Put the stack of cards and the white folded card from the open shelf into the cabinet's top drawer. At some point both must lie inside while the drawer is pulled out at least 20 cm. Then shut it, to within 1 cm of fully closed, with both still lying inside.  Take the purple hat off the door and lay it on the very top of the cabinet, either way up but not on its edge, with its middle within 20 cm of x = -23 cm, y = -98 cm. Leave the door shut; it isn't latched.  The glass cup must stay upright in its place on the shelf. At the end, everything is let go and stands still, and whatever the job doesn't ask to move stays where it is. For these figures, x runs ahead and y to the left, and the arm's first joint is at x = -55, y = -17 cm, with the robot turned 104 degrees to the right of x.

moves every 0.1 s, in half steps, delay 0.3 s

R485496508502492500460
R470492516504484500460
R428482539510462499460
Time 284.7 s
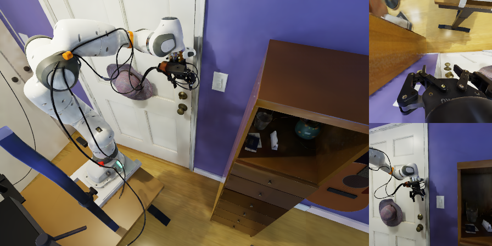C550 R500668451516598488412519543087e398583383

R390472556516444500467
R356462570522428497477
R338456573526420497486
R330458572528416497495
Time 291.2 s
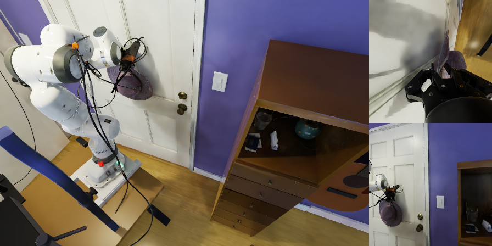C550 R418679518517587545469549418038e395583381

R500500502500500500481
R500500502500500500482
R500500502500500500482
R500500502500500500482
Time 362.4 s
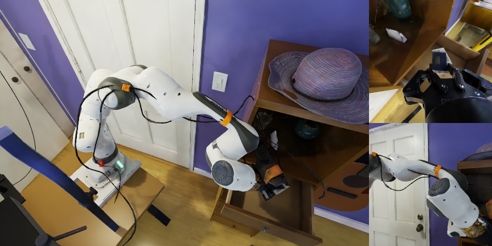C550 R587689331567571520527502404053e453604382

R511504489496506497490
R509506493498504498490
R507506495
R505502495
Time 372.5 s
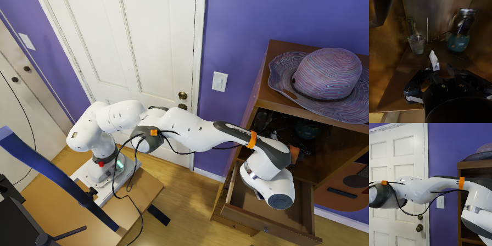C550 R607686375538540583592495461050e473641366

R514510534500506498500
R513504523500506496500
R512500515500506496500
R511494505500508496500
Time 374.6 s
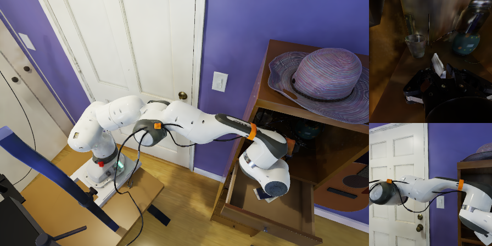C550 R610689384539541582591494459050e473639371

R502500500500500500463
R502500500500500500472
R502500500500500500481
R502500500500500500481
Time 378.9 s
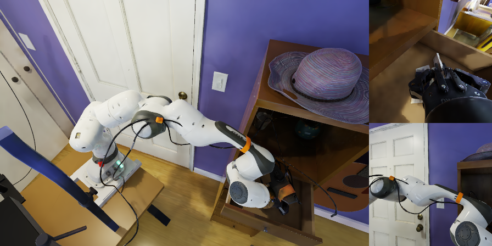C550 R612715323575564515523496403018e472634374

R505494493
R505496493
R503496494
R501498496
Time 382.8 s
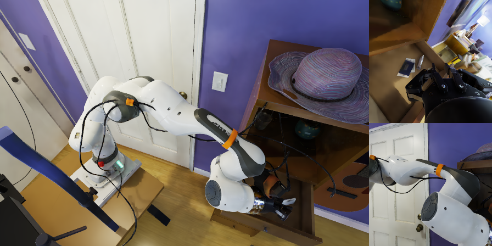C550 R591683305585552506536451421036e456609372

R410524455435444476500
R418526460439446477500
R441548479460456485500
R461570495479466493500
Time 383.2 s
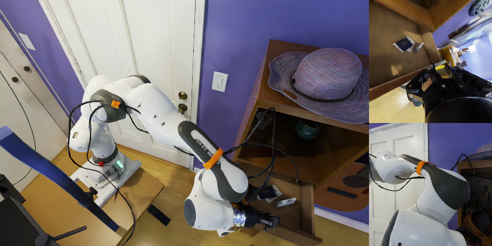C550 R578687295588546510546422458036e451606368

R479588511496474499500
R492600517506478503500
R498580514508484503500
R501558508508488503500
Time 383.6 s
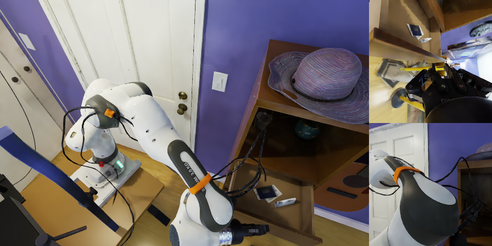C550 R571695292588543518547414481036e452609362

R502528504506490501500
R502504502504494500500
R498494502504494498500
R496490502504496500500
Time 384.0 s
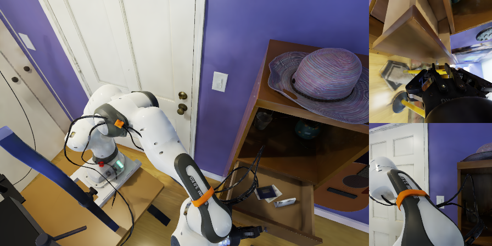C550 R571707293586545524550415481036e456614359

R494492503506496499500
R493494505506496499500
R493498505504496500500
R492500503
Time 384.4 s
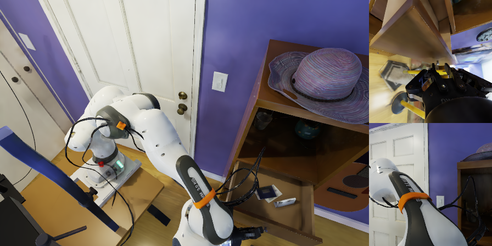C550 R572707293586545525549415482036e456615359

R495502505
R497502504
R499502504
R499502504
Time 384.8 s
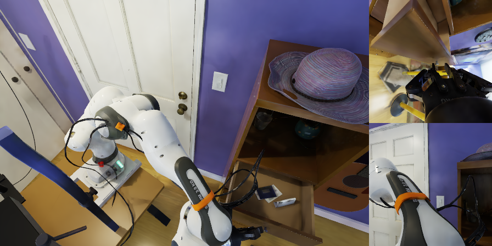C550 R571706293586543527549415482036e456615358

hold
hold
hold
hold
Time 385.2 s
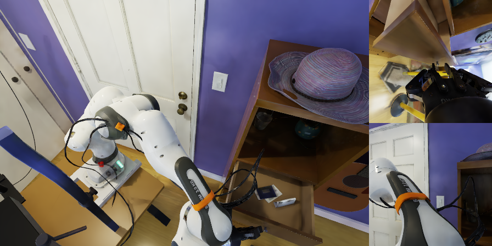C550 R571706293586544527549415482036e456615358

R501500508
R504500514
R512500535
R519500552
R526498575
R529496587
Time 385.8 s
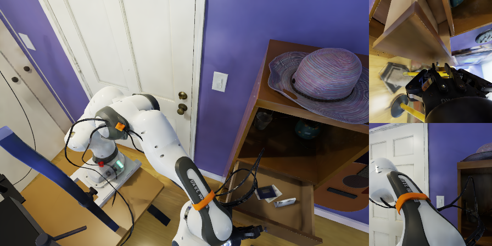C550 R571707295585544528549415481036e456615359

R535492604
R537492616
R535490619
R533490617
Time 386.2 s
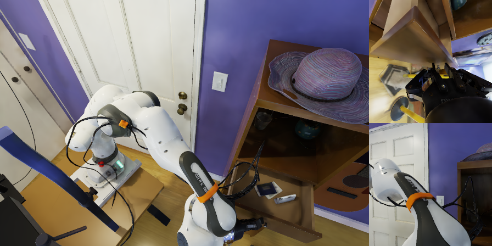C550 R576708304585544529550416481036e457614362

R530490613
R530490609
R530490609
R527490607
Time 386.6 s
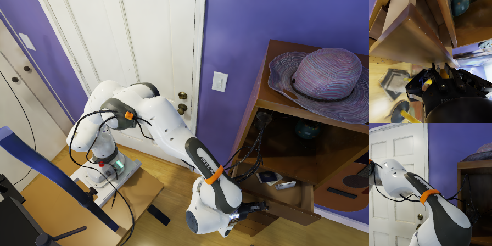C550 R582708320585545529551416480036e457612369

R522490592
R516490577
R509490559
R506490548
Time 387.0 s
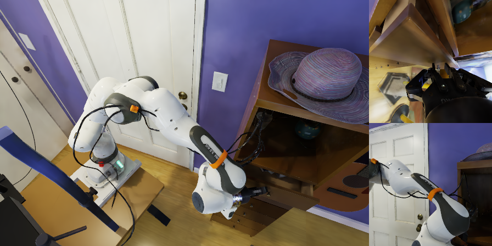C550 R588708335585544529551416480036e458611374

R503492540496504499500
R503492540496504499500
R500492534496504499500
R500492530496504499500
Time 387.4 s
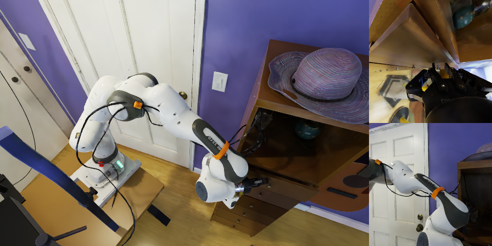C550 R591708342585544529551416480036e458610377

R497492523496502499500
R496492517496502497500
R494492513496504497500
R494492513496504497500
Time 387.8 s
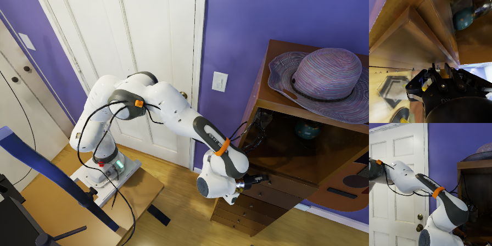C550 R592708345585544529551416480036e458610378

R494492513496502499500
R494492513
R494492513
R494494513
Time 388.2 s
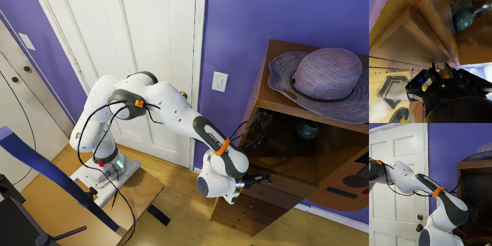C550 R592707345585544529550416480036e458610378

R496496513
R499498512
R501498510
R503500510
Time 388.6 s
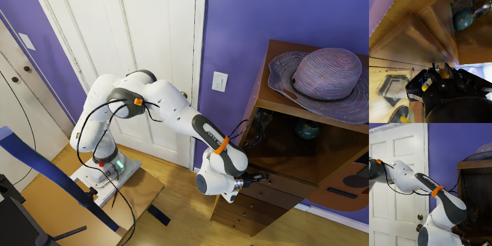C550 R591707346585544527550416481036e457609379

R503500510
R503500510
R503500510
R503500510
R503500510
R503500510
R503500510
R496496502
R491490493
R472478471
R458466451
R448462436
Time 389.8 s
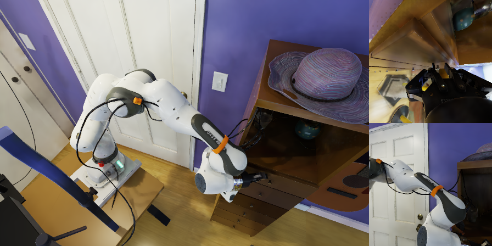C550 R590706346586545526550416481036e456608379

R444462422
R451472428
R460482440
R472494457
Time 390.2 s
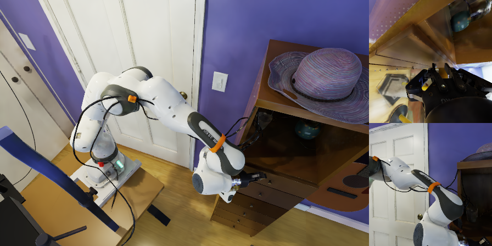C550 R586701342586544527549415482036e453605378

R482500466
R486504469
R488504469
R490504469
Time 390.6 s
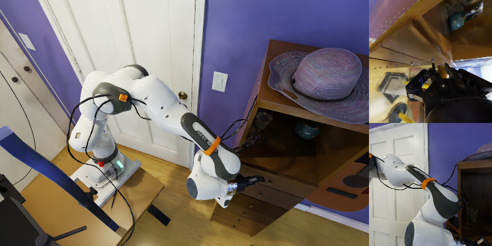C550 R583698339586543527549414482036e450603377

R490504469
R492502471
R495502478
R499504488
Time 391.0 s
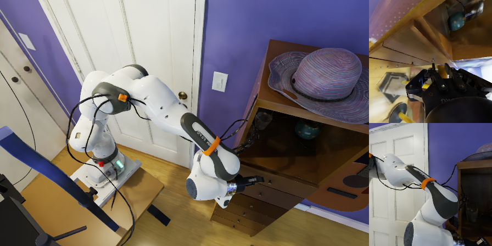C550 R582699338586544527549415482036e450602377

R504506498
R504506501
R504506501
R504506501
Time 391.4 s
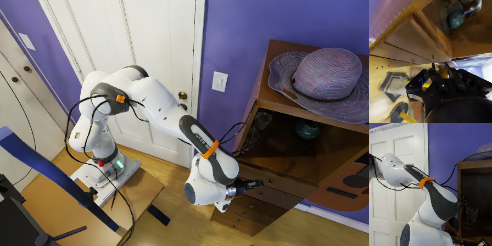C550 R580698335585544528550415481036e450602376

R506504501
R506502501
R506500501
R506498501
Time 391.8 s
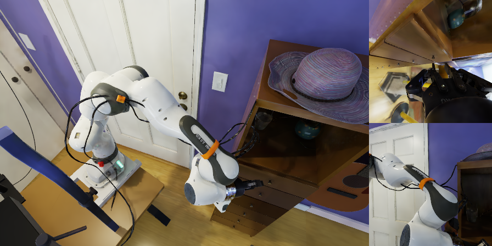C550 R580699335585544528550416481036e450603376

R506498499
R504498498
hold
hold
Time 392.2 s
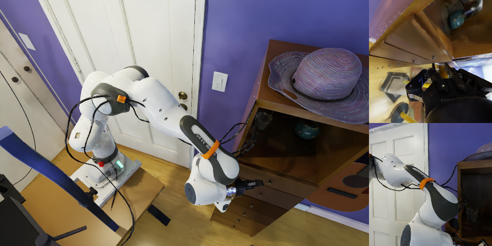C550 R581699335585544528550416481036e450603376

hold
hold
hold
hold
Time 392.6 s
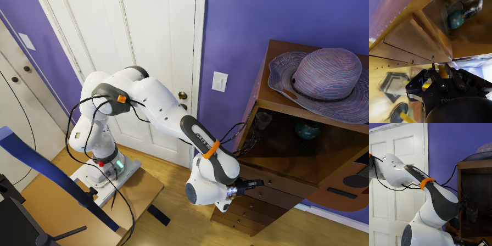C550 R581699335585544528550415481036e450603376

hold
hold
hold
hold
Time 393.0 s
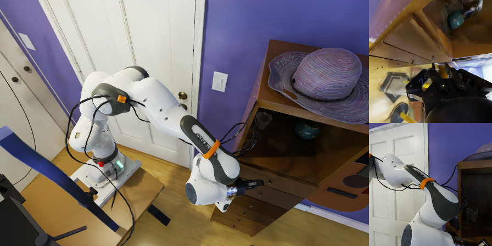C550 R581699335585544528550415481036e450603376

hold
hold
hold
hold
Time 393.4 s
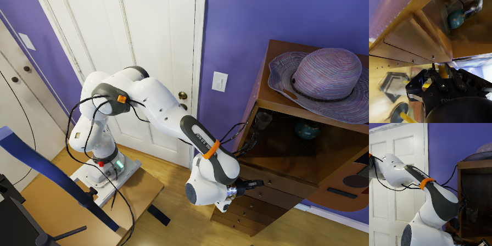C550 R581699335585544528550415481036e450603376

done
